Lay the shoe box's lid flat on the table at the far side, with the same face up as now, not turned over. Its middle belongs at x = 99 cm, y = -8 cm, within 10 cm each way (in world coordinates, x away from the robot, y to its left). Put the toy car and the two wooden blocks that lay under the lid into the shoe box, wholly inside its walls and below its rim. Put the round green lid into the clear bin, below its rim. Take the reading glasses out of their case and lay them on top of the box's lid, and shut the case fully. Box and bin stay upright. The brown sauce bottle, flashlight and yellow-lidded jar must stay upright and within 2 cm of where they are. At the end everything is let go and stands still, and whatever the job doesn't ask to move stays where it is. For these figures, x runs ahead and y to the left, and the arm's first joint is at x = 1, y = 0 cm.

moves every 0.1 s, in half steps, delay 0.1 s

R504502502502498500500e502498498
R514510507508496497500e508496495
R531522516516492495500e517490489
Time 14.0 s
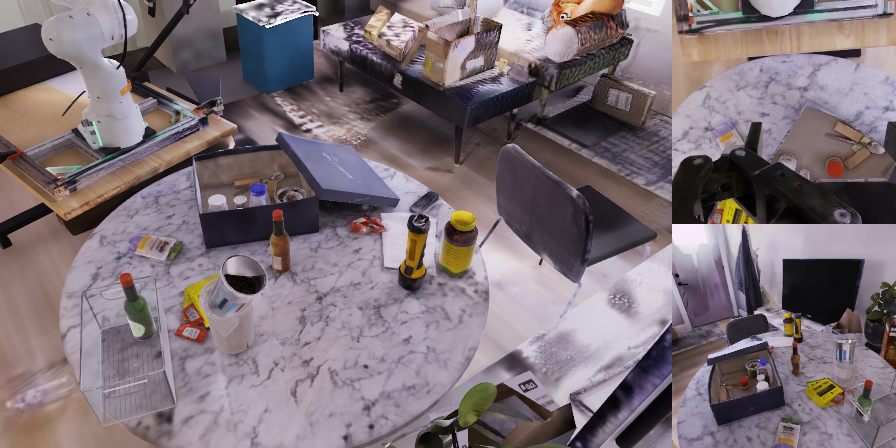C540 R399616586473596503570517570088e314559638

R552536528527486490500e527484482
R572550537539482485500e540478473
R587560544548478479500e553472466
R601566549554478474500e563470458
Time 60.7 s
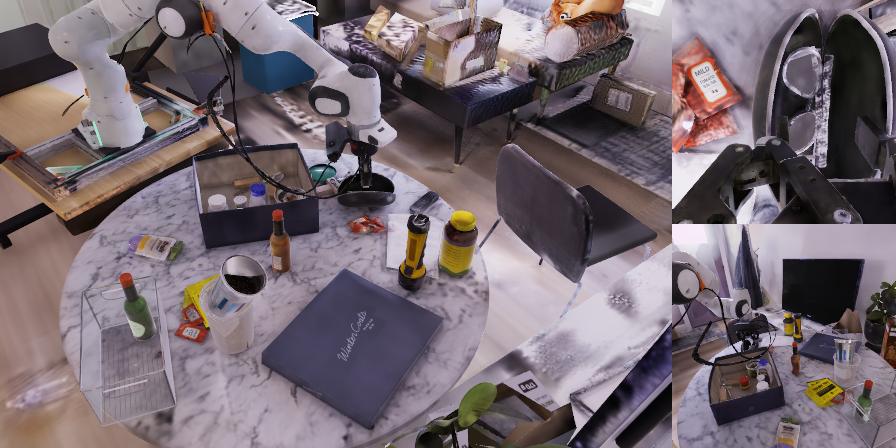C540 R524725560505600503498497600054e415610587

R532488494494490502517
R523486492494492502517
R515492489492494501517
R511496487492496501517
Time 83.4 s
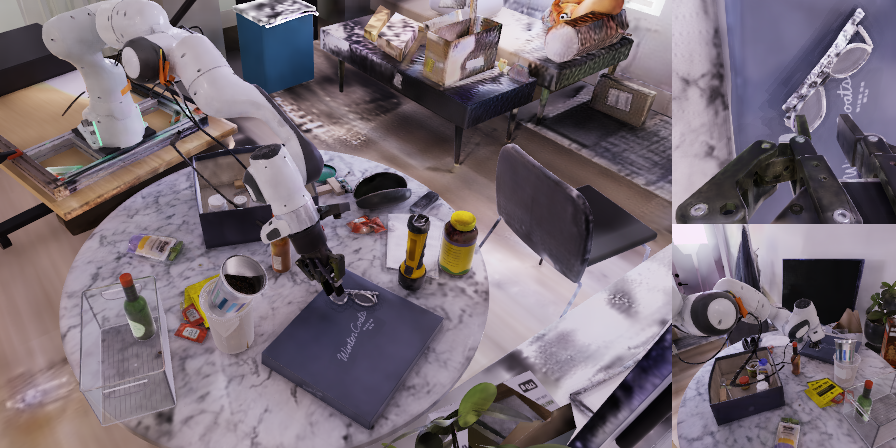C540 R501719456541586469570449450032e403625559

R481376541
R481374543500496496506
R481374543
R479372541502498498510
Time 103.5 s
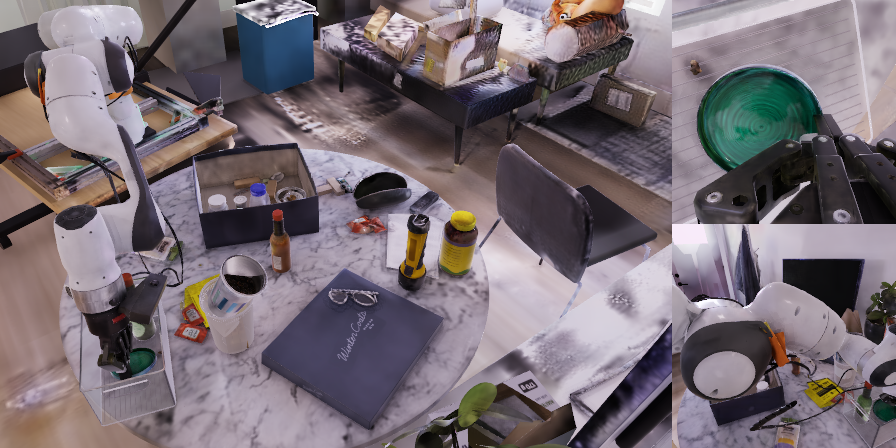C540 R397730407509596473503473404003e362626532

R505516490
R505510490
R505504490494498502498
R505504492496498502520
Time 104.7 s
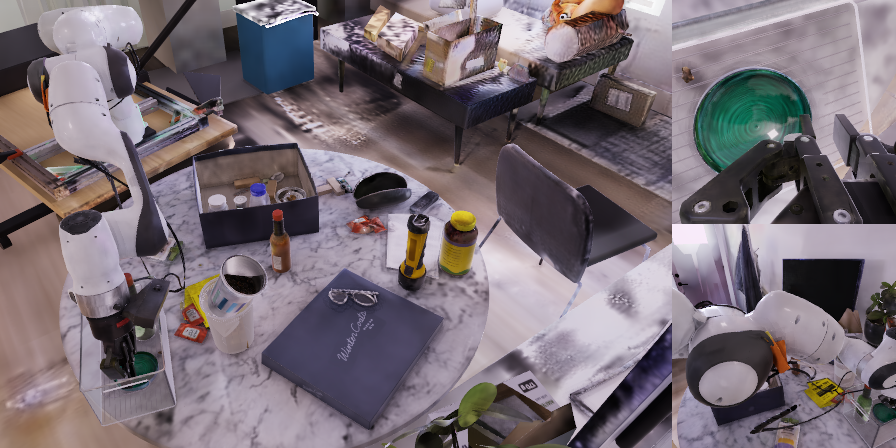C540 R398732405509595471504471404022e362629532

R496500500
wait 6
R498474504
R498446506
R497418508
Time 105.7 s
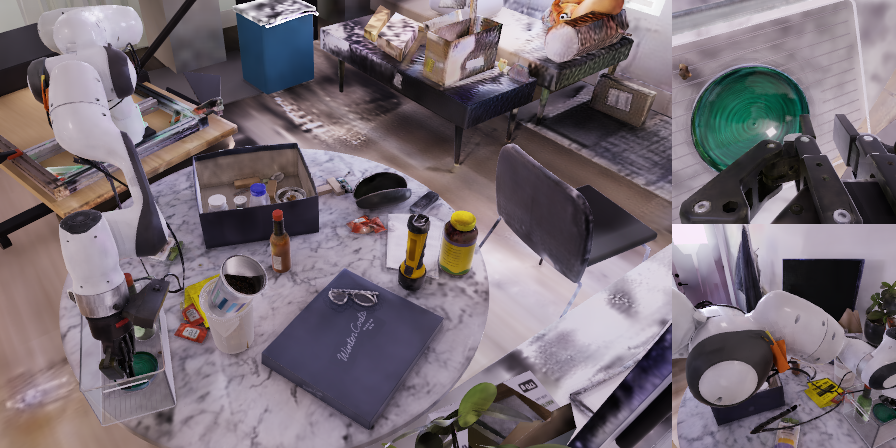C540 R398731405508595470504470405022e362627532

R497396516
R494386524
R492386532506500500500
R489376537508500503500
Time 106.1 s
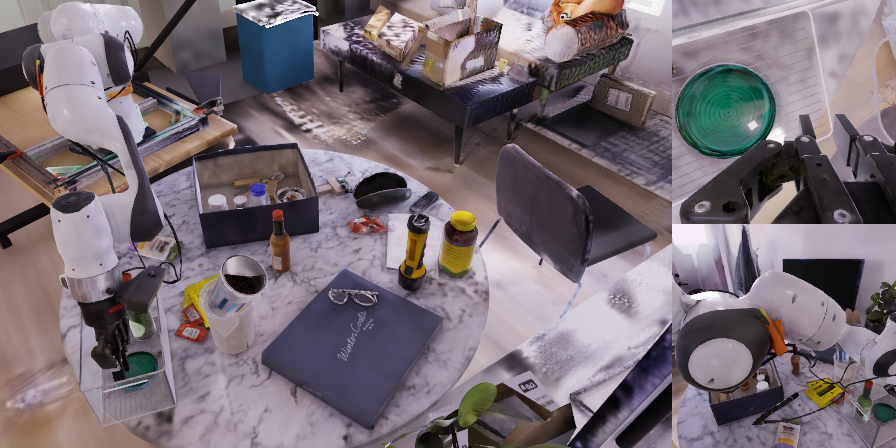C540 R399715402509594467504467406022e362619533

R487368539510500503500
R487356541510500503500
R489350539510500501500
R489348539510500501500
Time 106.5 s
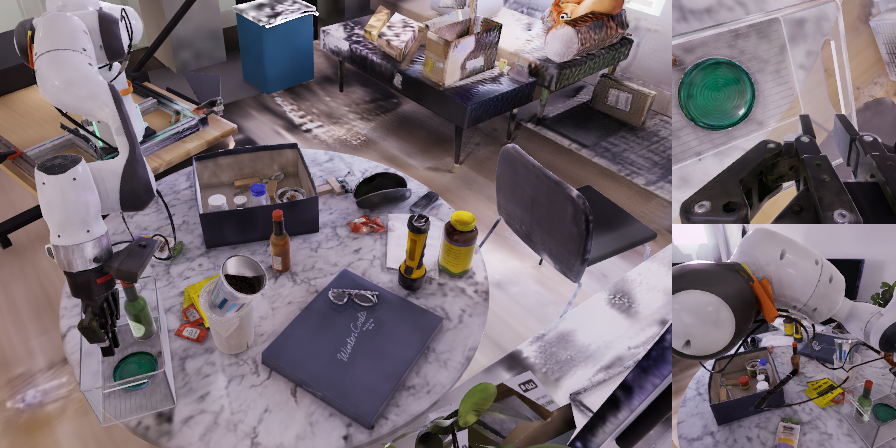C540 R398695402509594467504467406022e361606535

R489350537510500501500
R489366537510500501500
R492382533508500501500
R492426530508500501500
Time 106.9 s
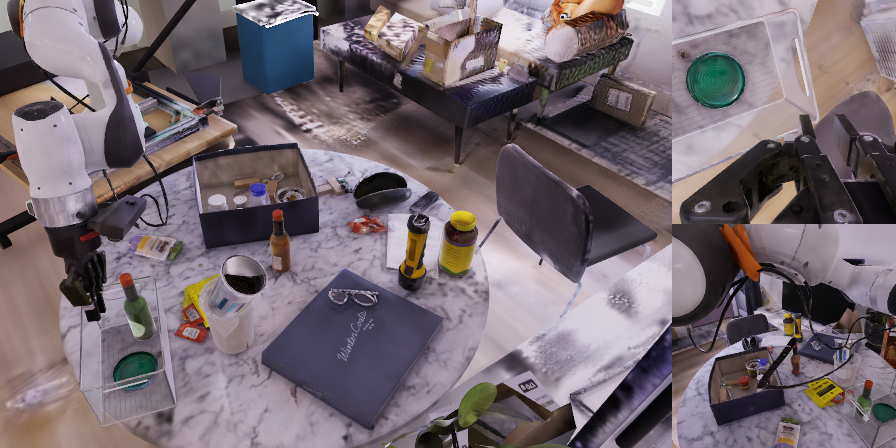C540 R398673404508594468505468405022e360597539

R494462526506500500500
R494490522506500500500
R495502520506500500500
R495504520506500500500
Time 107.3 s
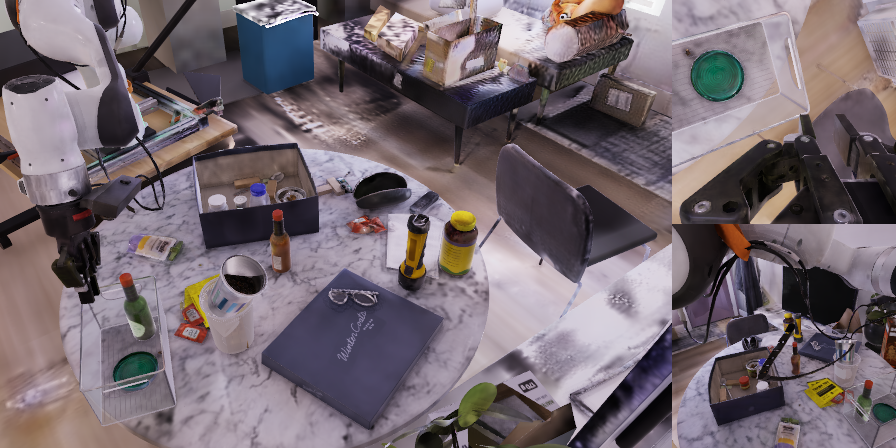C540 R398668405508595469505468405022e360593540

R495502518506500500500
R495500516
R497496514
R497494510
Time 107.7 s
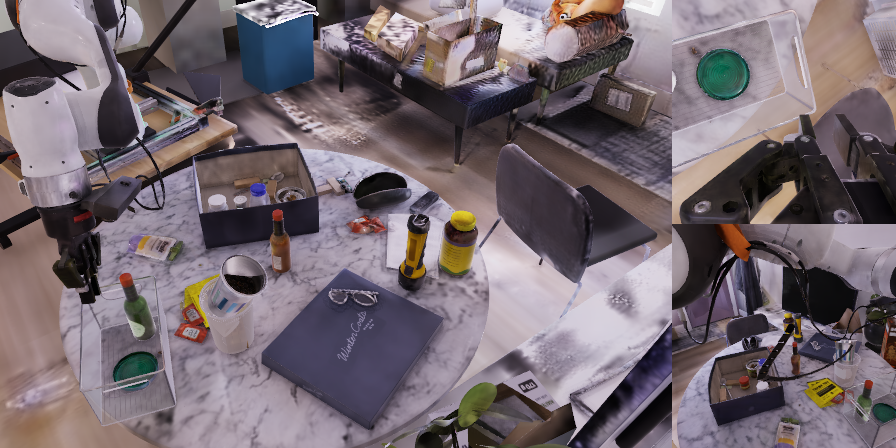C540 R397669406508595470505470405022e360593541

R499494508
R502496504
hold
hold
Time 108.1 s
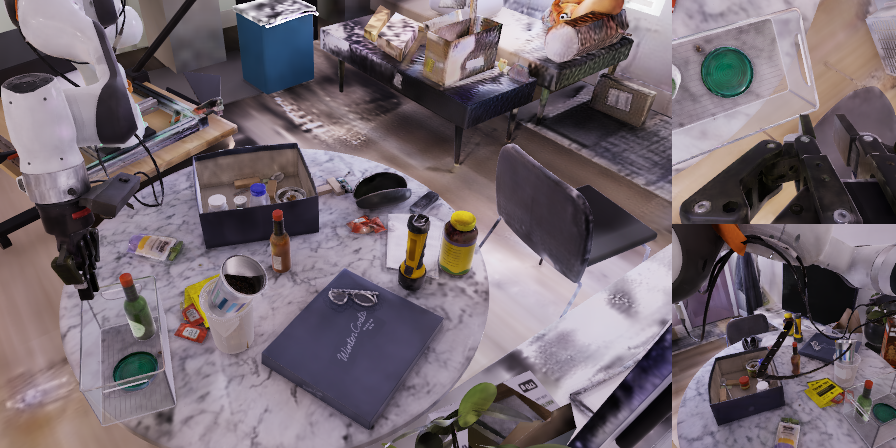C540 R397668407507595471505471405022e360592541

hold
hold
hold
hold
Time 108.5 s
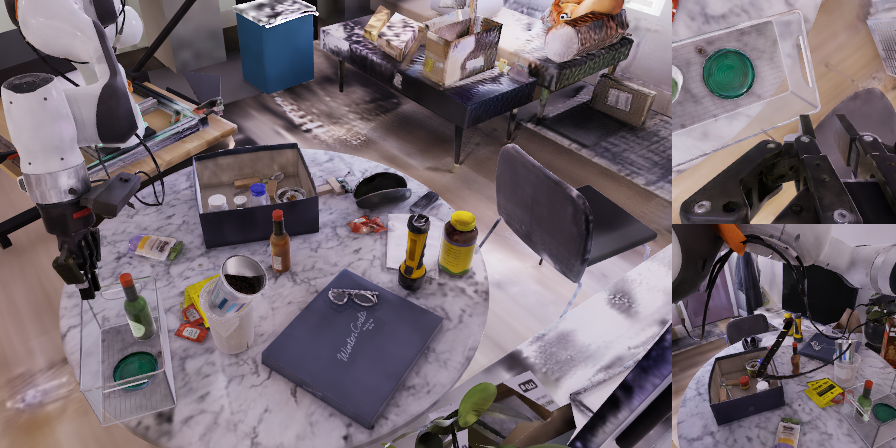C540 R397668407508595471505471404022e360592541

hold
R504500498e500502500
R514502505500494500500e504500500
R529504512500486502500e510498505
R548508523500476506500e518496507
R568510535499464510500e525492514
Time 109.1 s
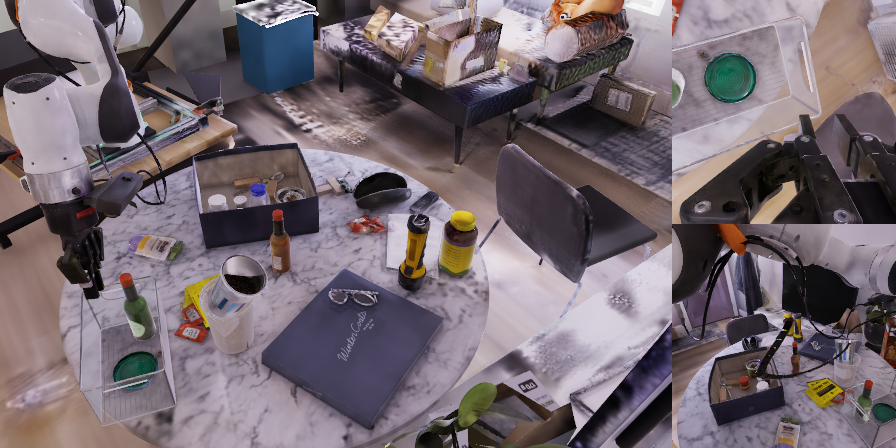C540 R400669408509596472508471405022e361592542

R587512548499454512500e533488518
R602512561499446514500e538482525
R611512572499438516500e542478529
R619512582499430518500e544476533
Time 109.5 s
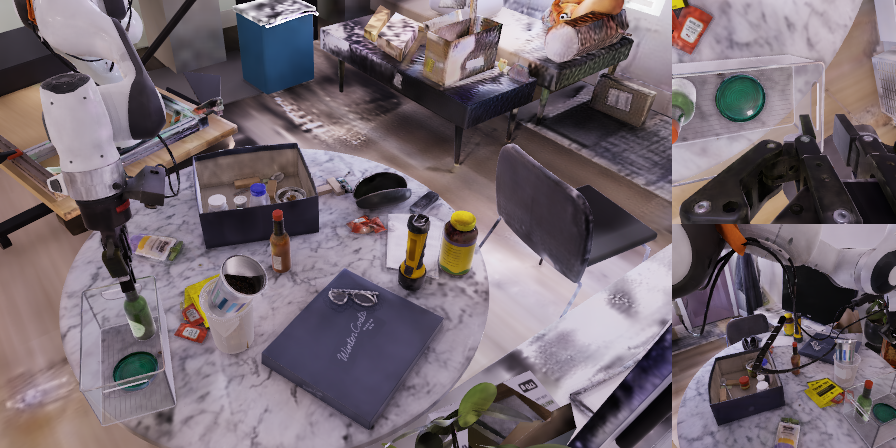C540 R416671416511596475532473409022e365591544

R624514595499424518500e546472537
R627516607497418520500e547470543
R628518617497412520500e549468548
R629518629497406520500e549466552
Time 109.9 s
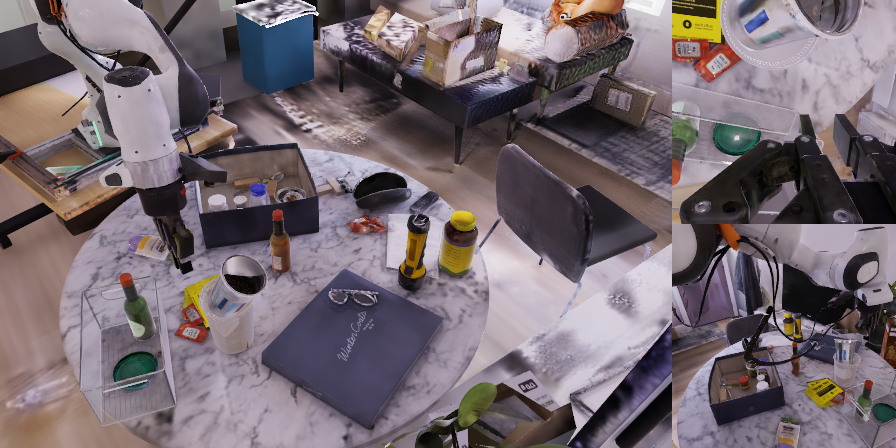C540 R437674432512597481567478429022e373588549

R629518637495402520500e546466555
R626518645495400518500e546464559
R622518653493396518500e544464563
R615518660493394516500e542464565
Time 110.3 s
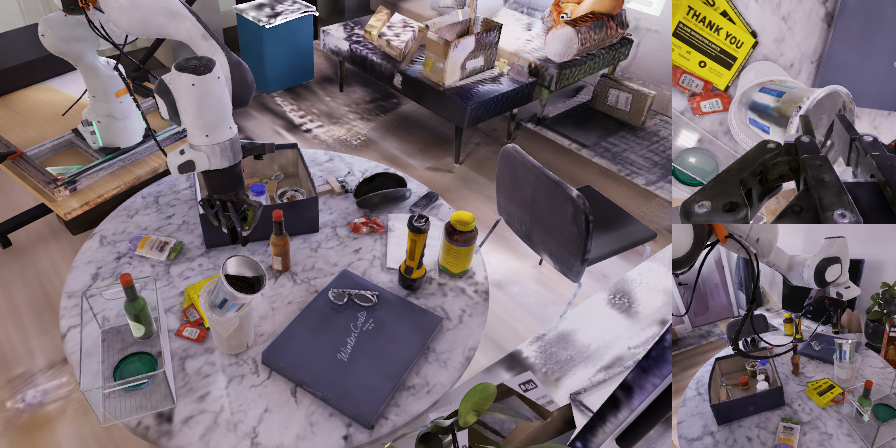C540 R459678456511599487595485471022e380585556

R607518666493392516500e537464569
R596518671493390514500e533464570
R588518675493390514500e529464572
R578518676493390512500e525464572
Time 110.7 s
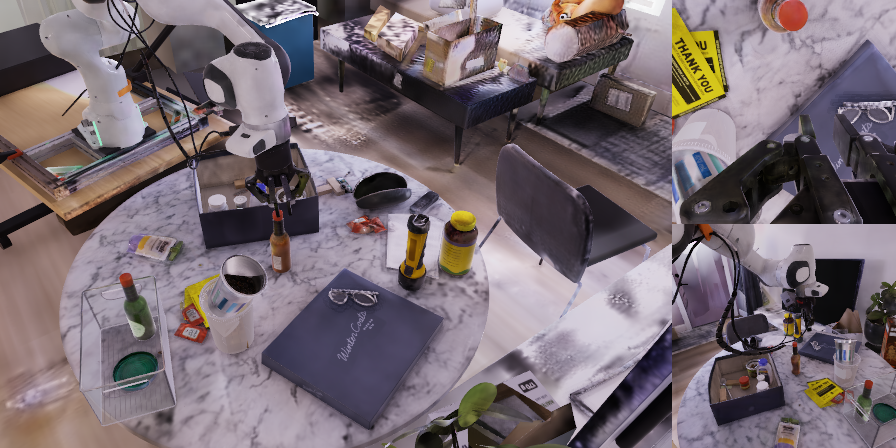C540 R477682484509599493596493526022e386581566

R568516675493390510500e521464572
R558514672493392510500e517466571
R548512670493394508500e513466571
R539512663494396506500e509468569
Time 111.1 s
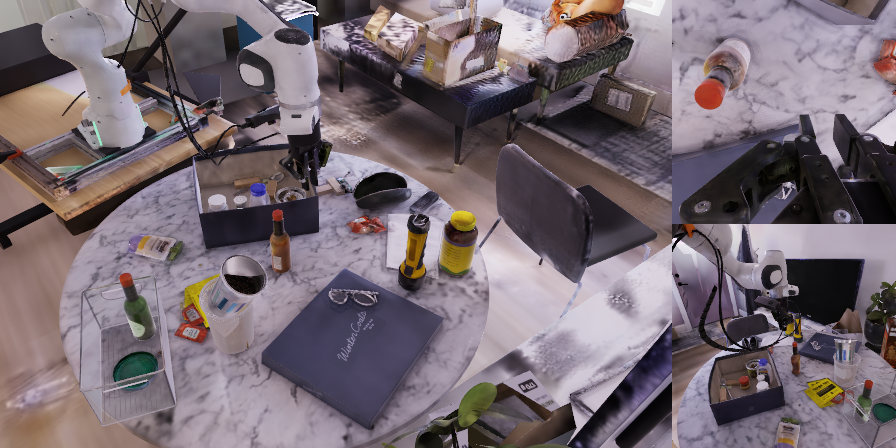C540 R489686514506600498568498573022e390577576

R531510657494398504500e505468569
R522510650494404504500e502470564
R514508639494408504500e500472562
R509506629496414502500e496474558
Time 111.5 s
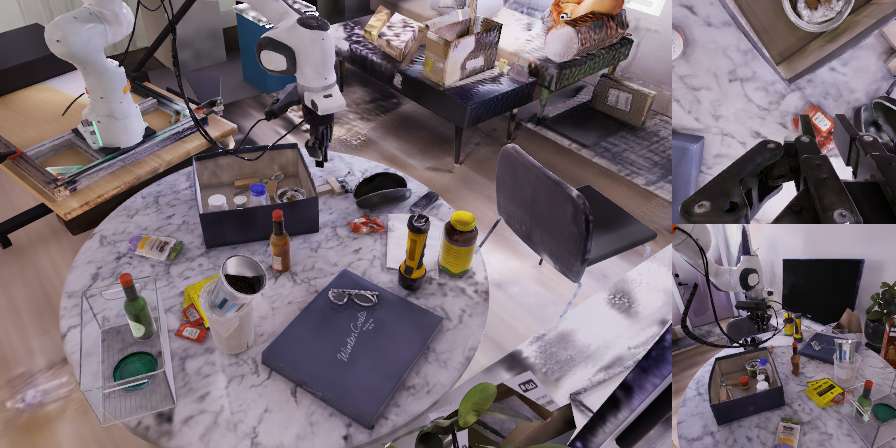C540 R493689541502600500525499597022e392573585

R504506617496418500500e494476554
R501504604496424500500e493478548
R500502590496432498500e493480544
R499500576496440498500e493482540
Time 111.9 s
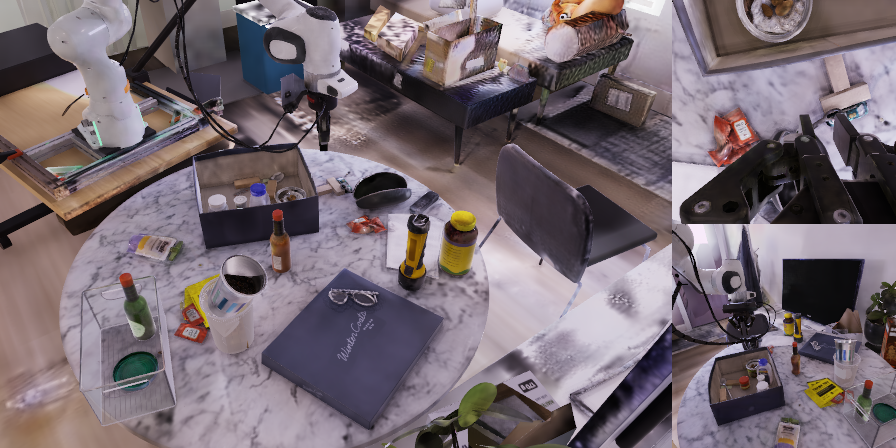C540 R493691561499600502485498599022e392571592

R500498562496448498500e492484533
R501498546496458496500e494488528
R502496530496466496500e494490522
R505496512496476494500e495492518
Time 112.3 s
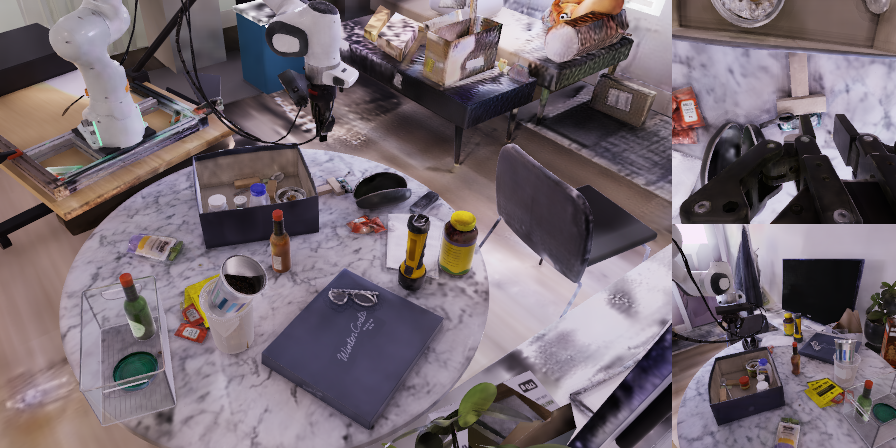C540 R492692573497600502463497593022e391569595

R508494499496486494500e497494512
R511492489496492494500
R513492485496494494500
R513492485496496494500
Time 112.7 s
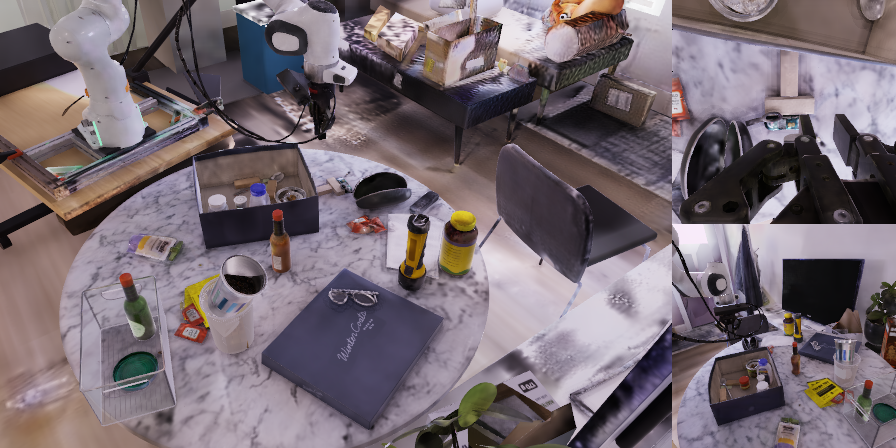C540 R491692574497600502459497591022e391569596

R513492487496496494500
R511492491496498494500
R508494497
R504498500
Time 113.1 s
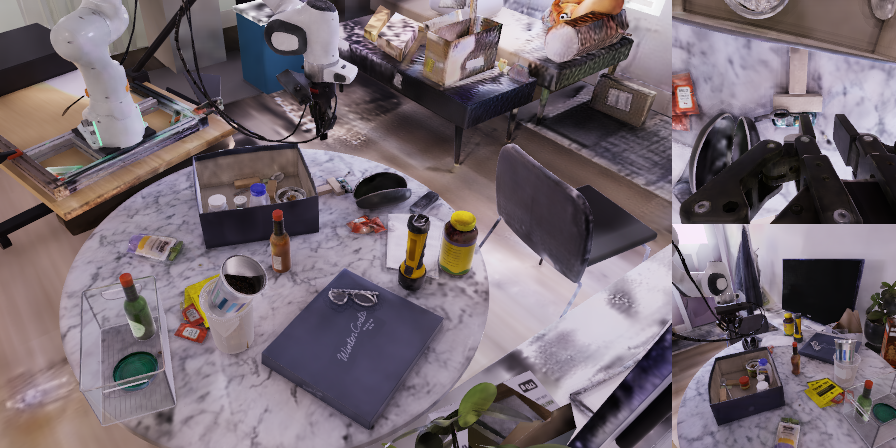C540 R492691572500600500458500591022e391568597

hold
hold
hold
hold
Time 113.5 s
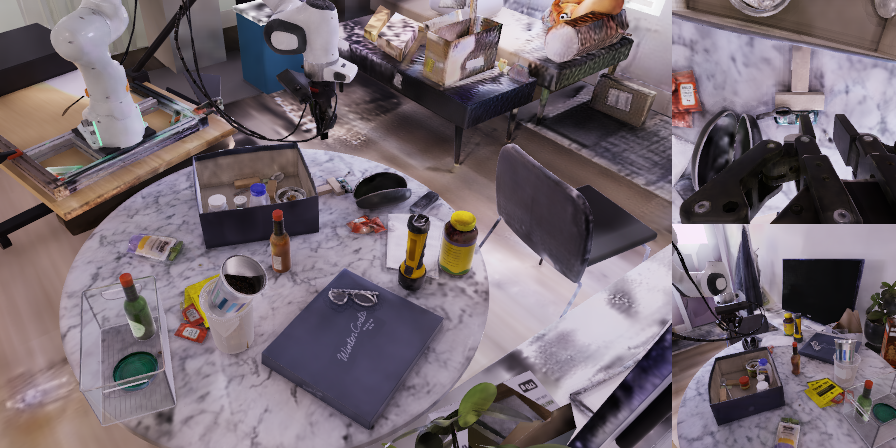C540 R492691572500600499457500591022e391568597

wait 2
R502528502502500500506
R502556502502500500506
R502584500500500500510
R504604498500502502506
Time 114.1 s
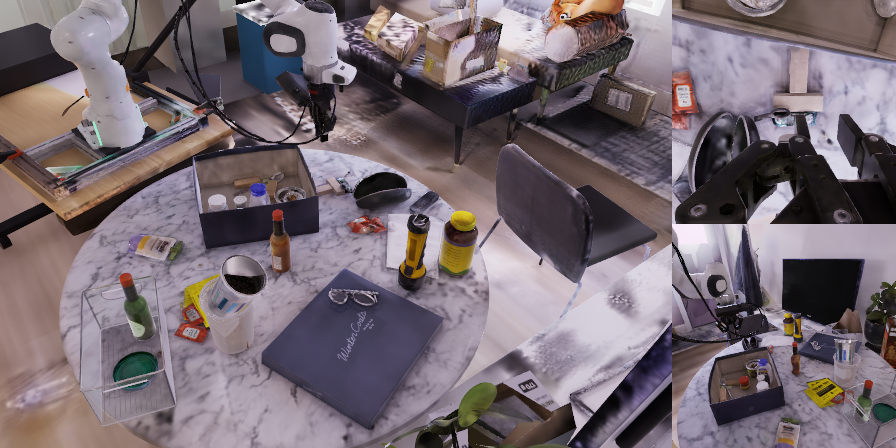C540 R492695572500600500458500591030e392570597

R506588496
R510590497500502502507
R512590497500502500507
R514570497
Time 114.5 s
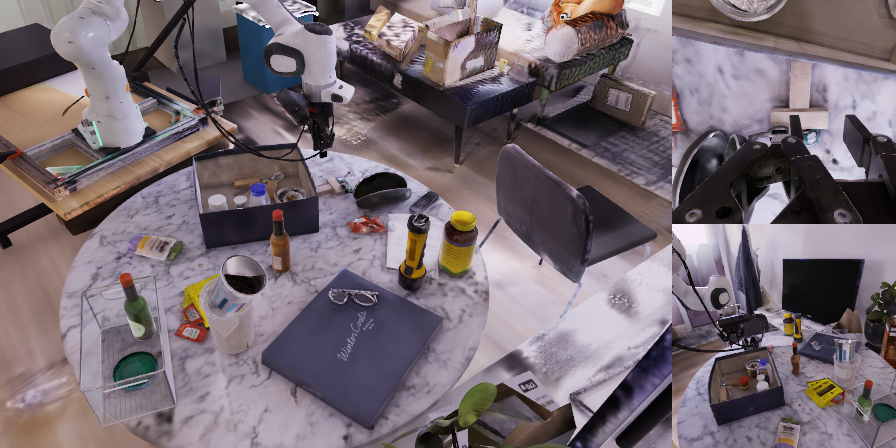C540 R491708572500600500458500591042e397574596

R514580497500502500506
R516586497500502500506
R516572497
R518576497
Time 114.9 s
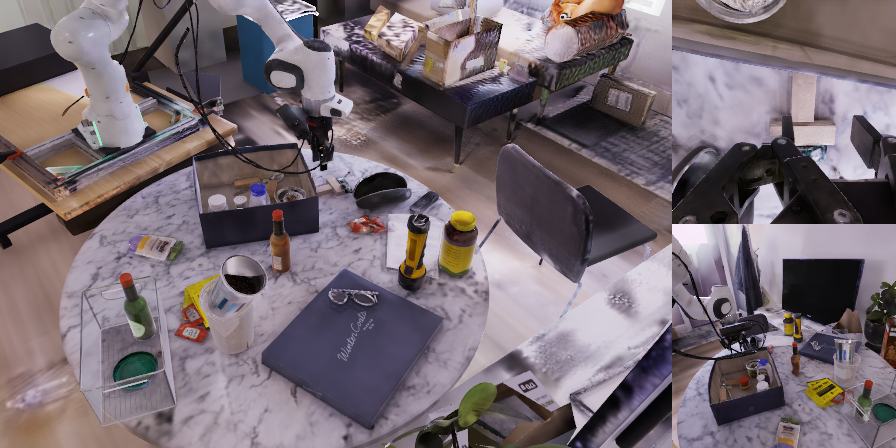C540 R490718573500600500458500591048e401579595

R520574497
R522568496
R520564495
R520558497
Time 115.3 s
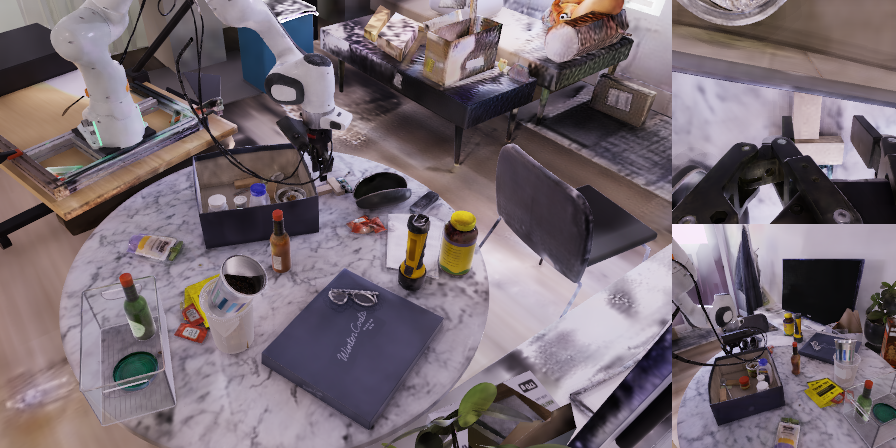C540 R490727572500600500458500591047e404584594

R520552497
R520544497
R520536497
R520534497
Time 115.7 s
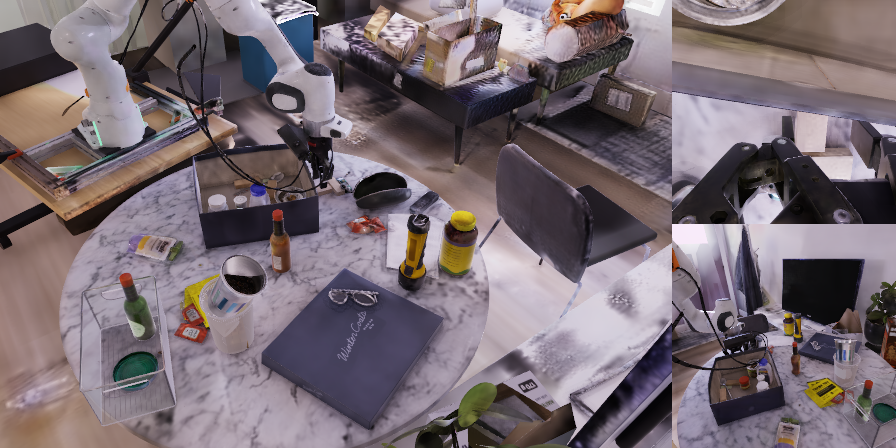C540 R490732572500600500458500591047e407587594

R518532499
R518534499
R516536499
R516530499
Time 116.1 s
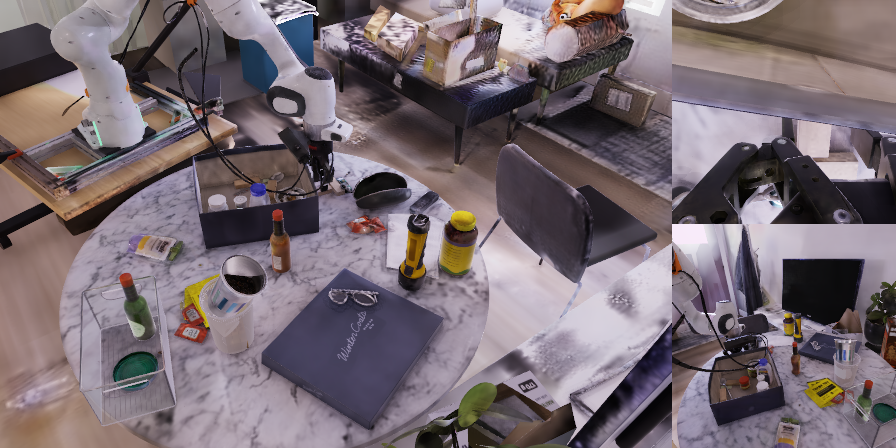C540 R490734572500600500458500591047e408589593

R516526499
R516520499
R516516499
R516516499
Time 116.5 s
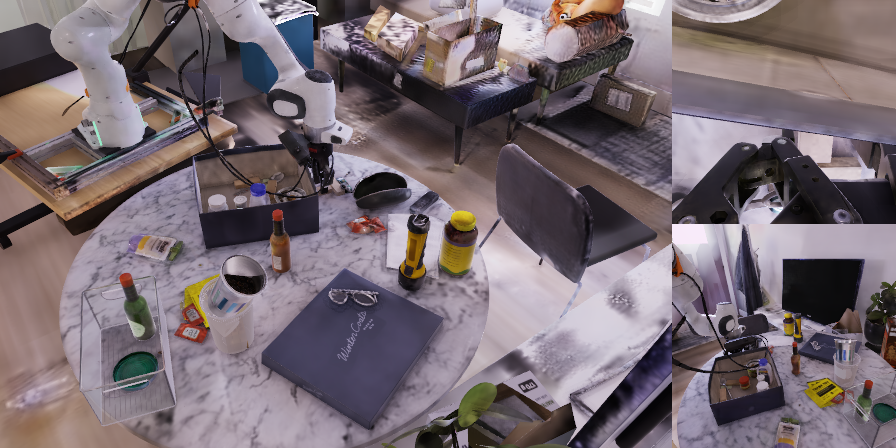C540 R491735572500600500458500591047e408590593

R516516499
R512516501502502500460
R508512501502502502460
R504506502502502502460
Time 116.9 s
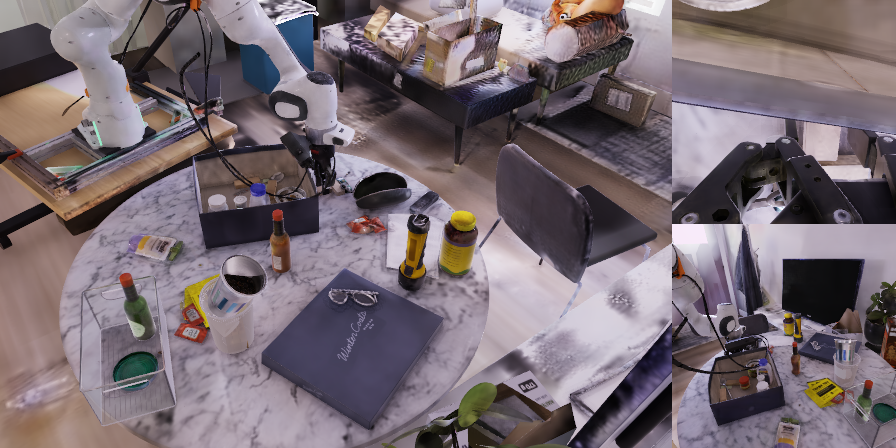C540 R492737572500600500458500591033e409592593

R502500502502502502468
R498498504502502502475
R496498504502502502475
R496498504500502502475
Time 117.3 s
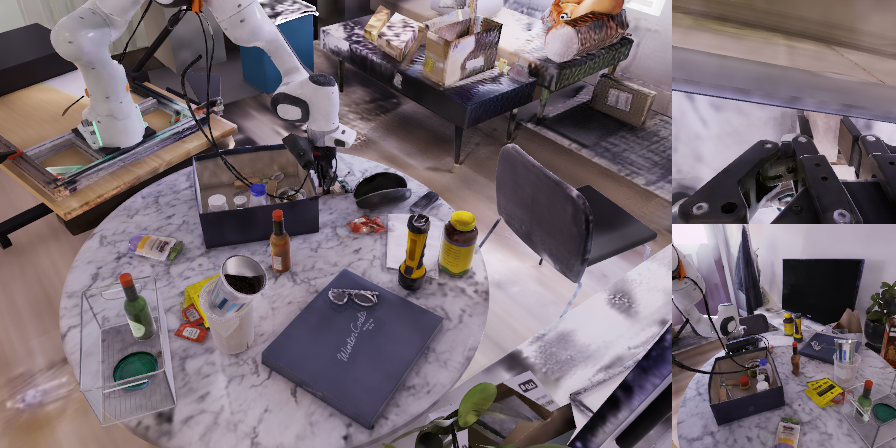C540 R493737572500600500458500591025e410593593

R496498504
R496498502
R496498502
R496498502
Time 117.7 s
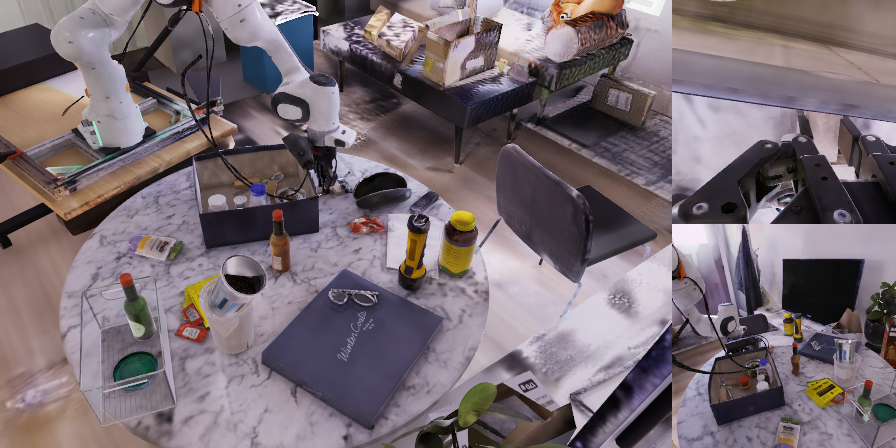C540 R493737572500600500459500591025e410593593

R496498502
R496498500
R496498500
R496498500
R496498500
R496498500
R496498500
R496498500
R496498500
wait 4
R512494497
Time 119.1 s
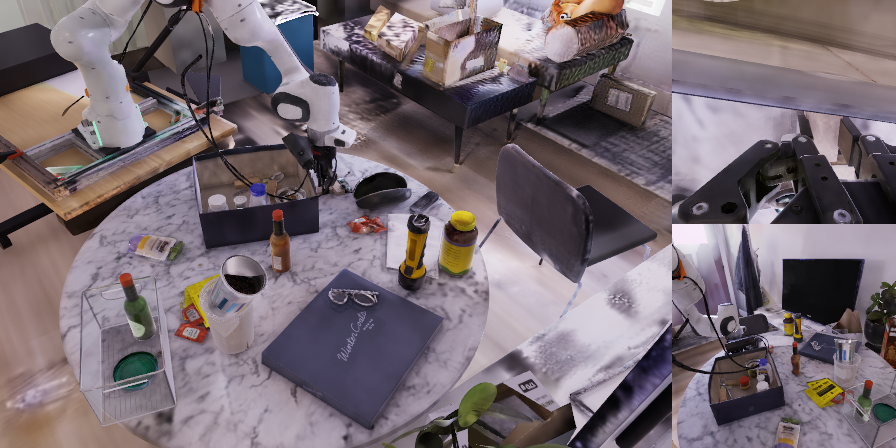C540 R493737572499600500459500591025e410593593

R526490494
R535466492
R539444491
R535404492
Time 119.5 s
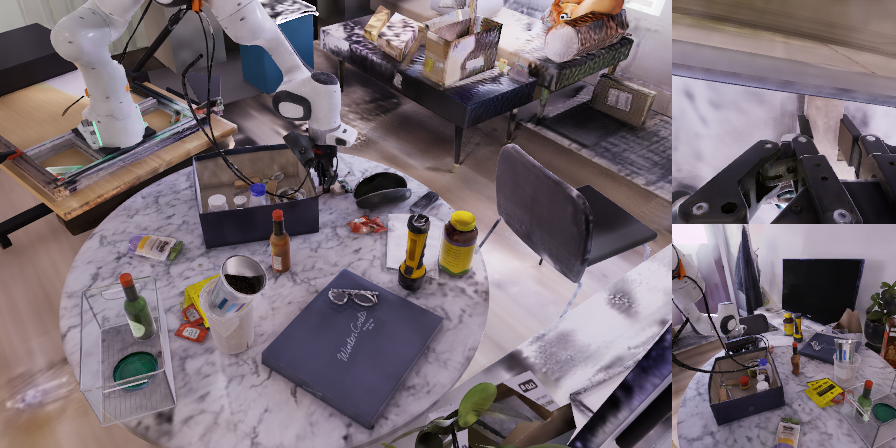C540 R494735572499600500459499591025e409591593

R524372494
R518350495
R510340497
R500340500500498498490
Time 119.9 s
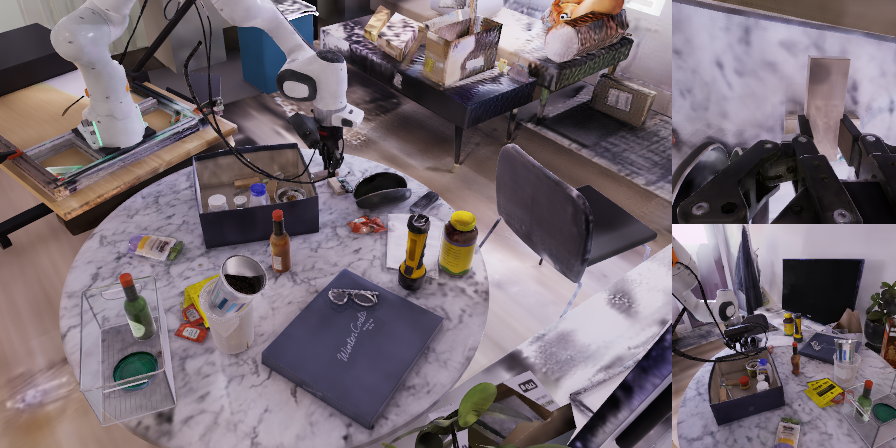C540 R498715571499600500459500591025e403583594

R492346501500494498490
R472370504500480498490
R457392507500464498490
R445428510502452498490
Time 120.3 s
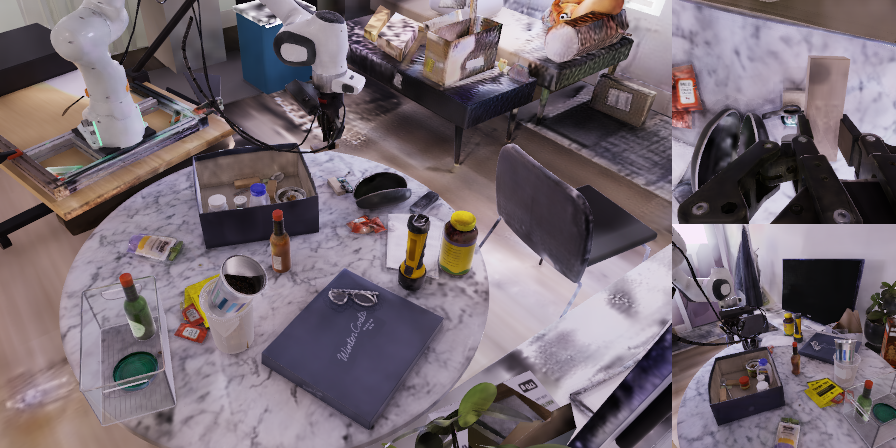C540 R495694571499600499454500589025e394572596

R439456510502446498490
R437478508502444498490
R439490508502444496490
R445494506502442496490
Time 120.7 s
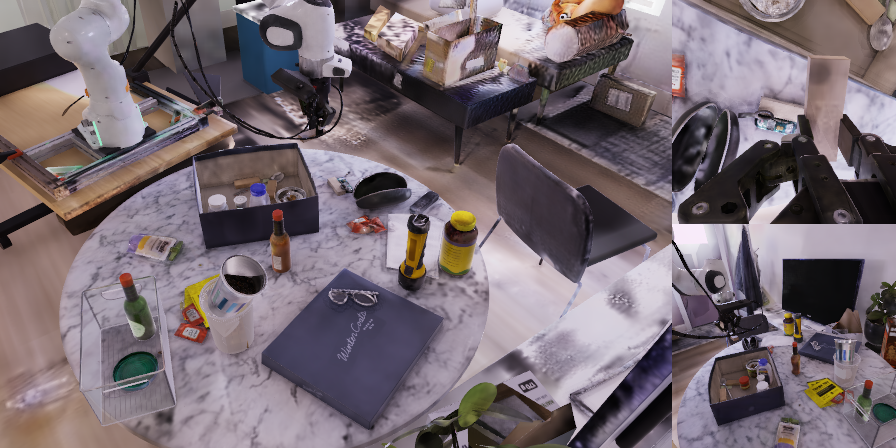C540 R485689573497600500433498574025e386565597

R449494506501442492490
R454492505501442492490
R454492505501442490490
R454490505501442490490
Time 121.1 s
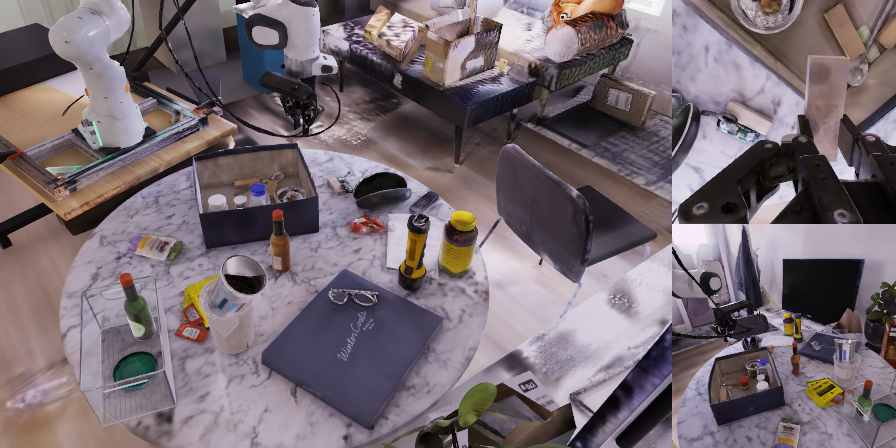C540 R476689575496600500415496553025e380561598

R454490503501442490490
R454488503501444492490
R456488503501444490490
R458490503501444490490
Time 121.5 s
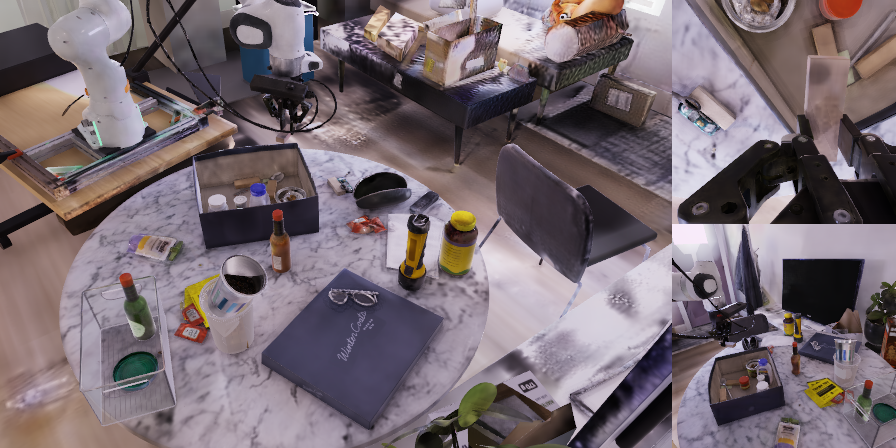C540 R466689576495600500404496528025e374557599

R460490503501442490490
R460500503501442490490
R460508503501442490490
R468534502501450490490
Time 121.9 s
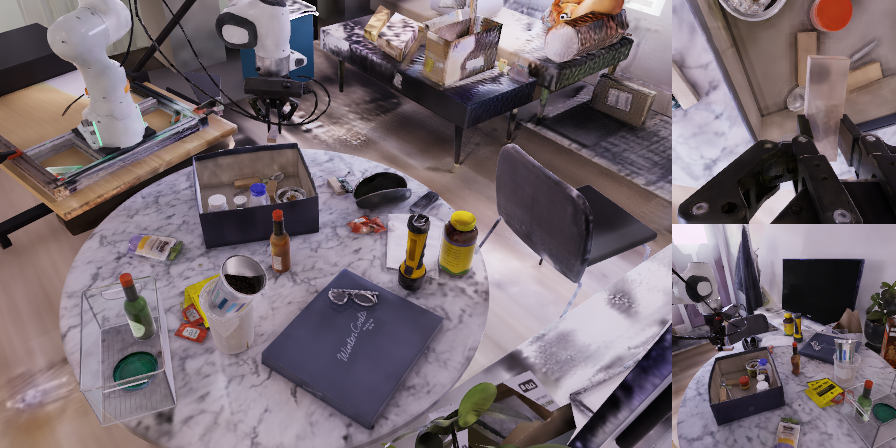C540 R457691577495600500400495501025e369555601

R476556500501458490490
R486562497501466490490
R502576494501476490490
R517586491501484492490
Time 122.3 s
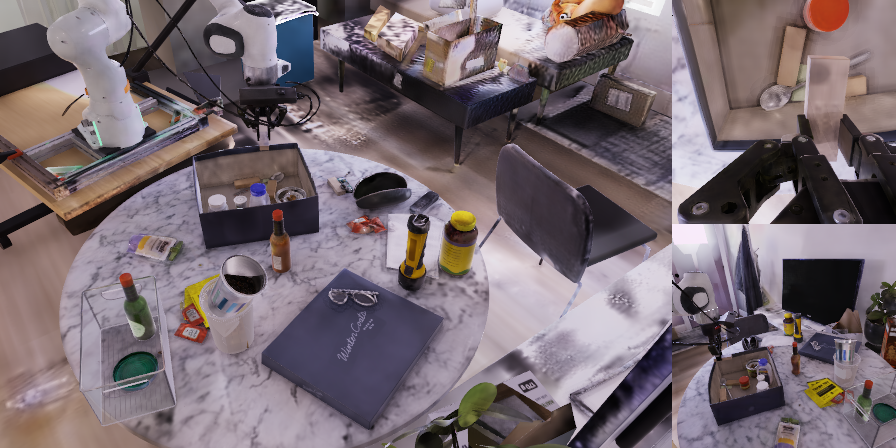C540 R450699579496600500401496484025e369555600

R527596490501490492490
R531574488503494492490
R533578486503496492490
R535578482501496492490
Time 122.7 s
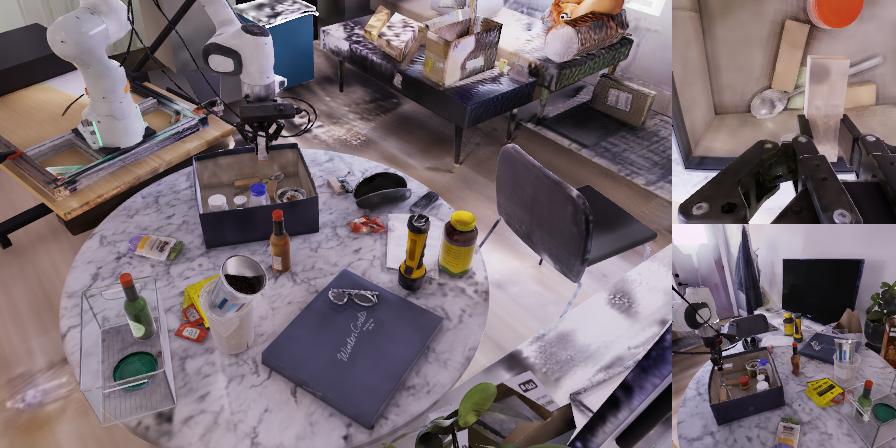C540 R449711580496600500402497481025e376559597

R537578481499496492490
R539572481498498494490
R539566481498500494490
R543556481498500494490
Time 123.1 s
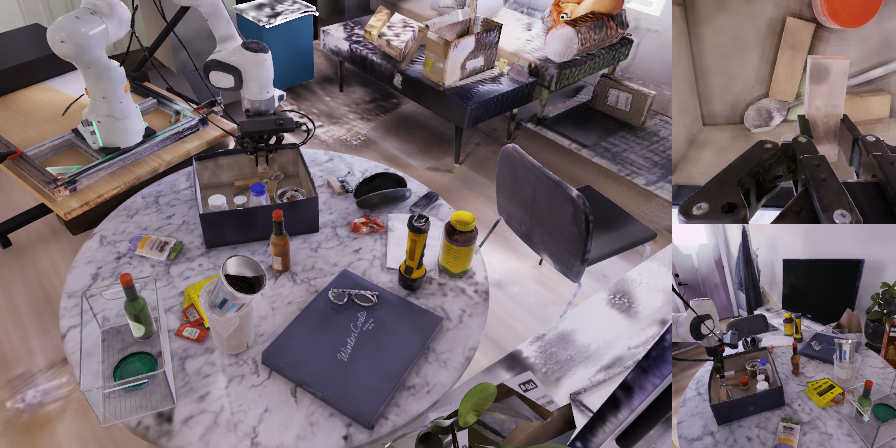C540 R448721580496600501402497480025e383563594

R543548483499500492490
R543540483499500492490
R541534485499500492490
R539528483498500494490
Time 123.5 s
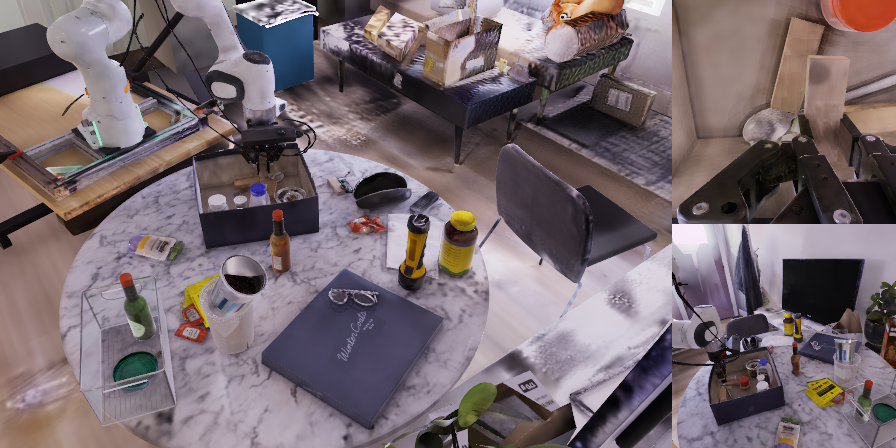C540 R449727580497600501402497479025e388567592

R539526483496500494490
R539526483497500492490
R537528483497500492490
R537524485496502494490
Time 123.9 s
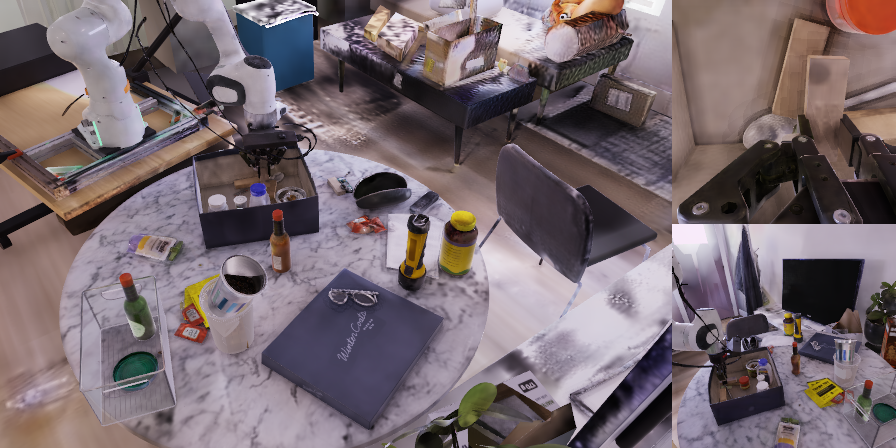C540 R449729580497600501402497479025e390569592

R537518485496502494490
R537514485496500494490
R537510485497500492514
R537508485497500492513
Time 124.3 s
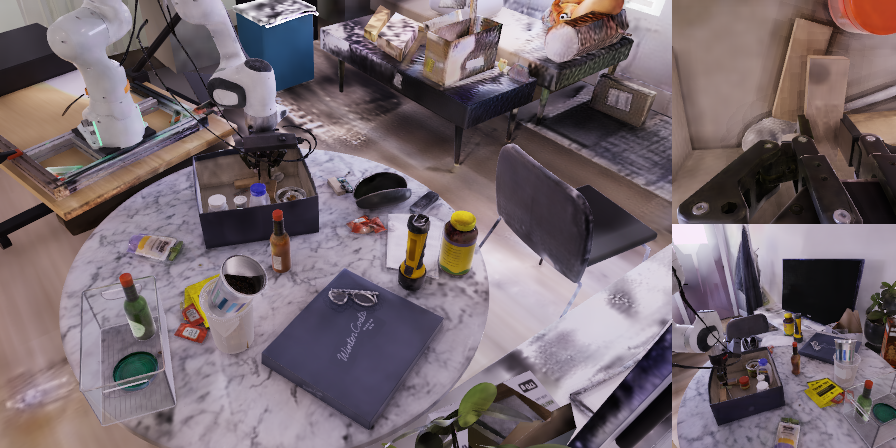C540 R449731580497600501402497479025e391570591

R535508484497500492513
R529508486498500496505
R519508491
R510506495
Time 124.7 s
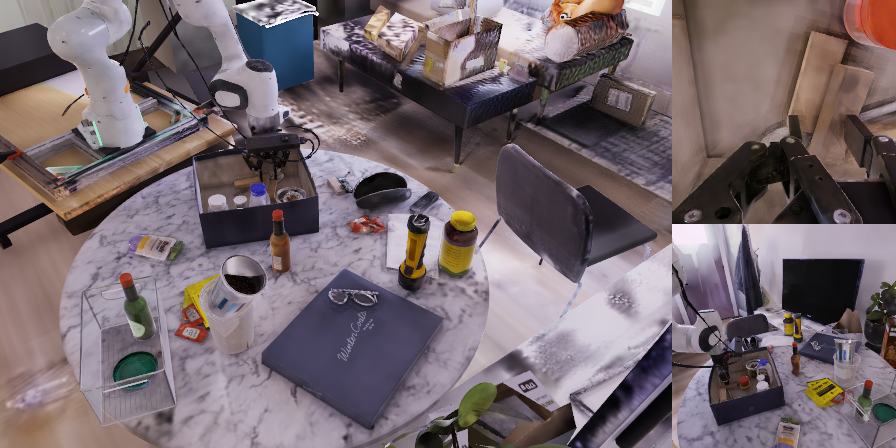C540 R453731578499600500402499479038e392571591

R504502498
hold
hold
hold
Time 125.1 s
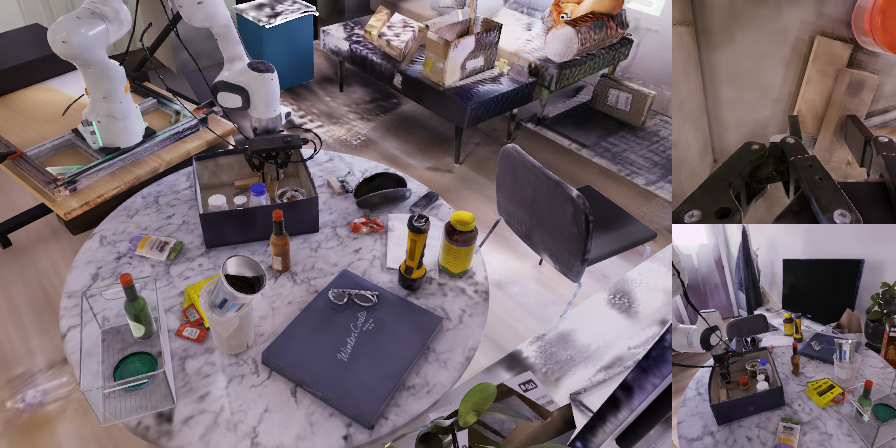C540 R454731577500600500402500479038e392571591

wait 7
R498470502
R498436502
R498390502
R498348502
R508326503500512498500
R514322503502524498500
